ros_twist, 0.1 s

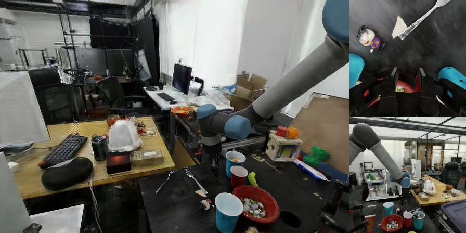R 572 48 127, -15 -19 -97, 61 -79 6, 34. Camera 236 582 619, 71 -60 -37, -64 -76 2

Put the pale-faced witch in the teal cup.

twist: {linear: {x: -0.030, y: 0.237, z: -0.084}, angular: {x: -0.15, y: 0.32, z: 1.11}}
gripper: {position: 0.034}
